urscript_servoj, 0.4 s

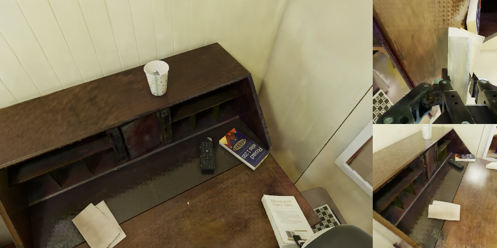R joints -68 20 -25 -152 105 108 -70, 164 -416 41, 85 -33 -42, 35 -24 91, 27. Camera 148 -2 897, 57 -28 -77, -44 -90 0
servoj([-1.1835, 0.3549, -0.4392, -2.6494, 1.8363, 1.8865, -1.2300])
rq_move(177)

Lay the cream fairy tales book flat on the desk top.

servoj([-1.2025, 0.3225, -0.4540, -2.6550, 1.7929, 1.8443, -1.2558])
rq_move(255)
